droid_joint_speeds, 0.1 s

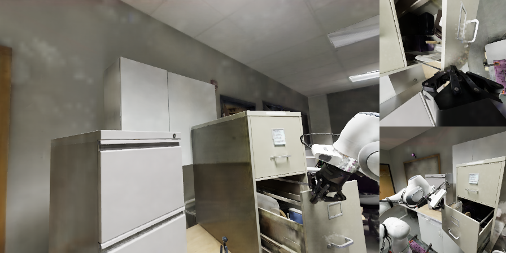R joints 4 -78 -36 -153 -41 116 -81, 278 -258 398, 55 -20 -81, -76 28 -59, 0. Camera 70 536 620, 73 -68 10, -68 -73 -5

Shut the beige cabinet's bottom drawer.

[0.29, 0.69, -0.48, 0.14, -0.46, 1.17, 0.28, 1.00]
